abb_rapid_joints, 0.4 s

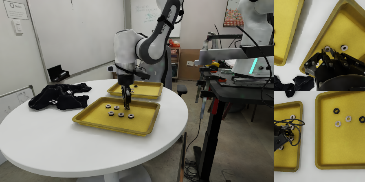R joints 19 58 5 -94 -9 152 3, 597 269 25, 0 1 -100, -45 89 0, 25. Camera 403 872 342, 21 -91 -36, -97 -22 -1
MoveAbsJ [18.9,57.7,5.1,-94.3,-9.2,152.3,3.4], vmax, fine, tool0;
g_MoveTo 25.3;

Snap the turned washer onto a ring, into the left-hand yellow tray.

MoveAbsJ [20.7,59.3,3.7,-92.4,-7.4,151.8,3.2], vmax, fine, tool0;
g_MoveTo 0.2;
